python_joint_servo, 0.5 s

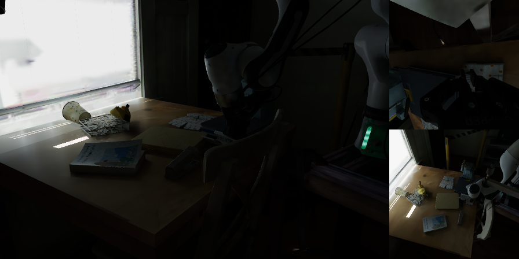R joints 80 24 -25 -132 -11 134 56, 303 319 47, 6 -43 -90, -14 89 -43, 17. Camera -438 1104 449, 75 -58 -33, -62 -79 0
arm.servo_j([1.393, 0.423, -0.436, -2.300, -0.189, 2.339, 0.980])
arm.gripper.move(0.017)

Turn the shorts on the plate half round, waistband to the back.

arm.servo_j([1.358, 0.027, -0.460, -2.445, -0.134, 2.370, 0.831])
arm.gripper.move(0.000)
